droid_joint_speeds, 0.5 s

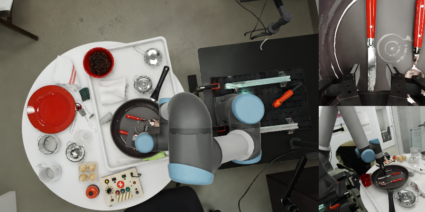R joints -187 -52 136 -177 -91 13, 428 77 65, 5 -2 -100, -34 -94 0, 42. Camera 354 -11 1371, -2 -5 -100, -99 14 1

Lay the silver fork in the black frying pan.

[0.16, -0.37, 0.14, 0.54, -0.16, -0.54, 0.50]
